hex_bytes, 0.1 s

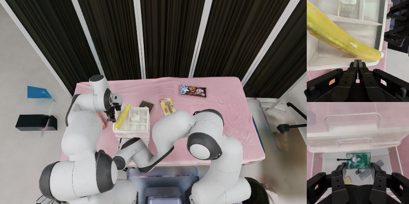R -163 1157 388, 6 85 52, 99 0 -11, 46. L -264 999 505, 7 98 -19, 2 -19 -98, 2. Camera 1244, -2 85 53, 100 2 0

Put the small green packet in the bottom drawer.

7FF801864800800800EED800800800800800800FE9
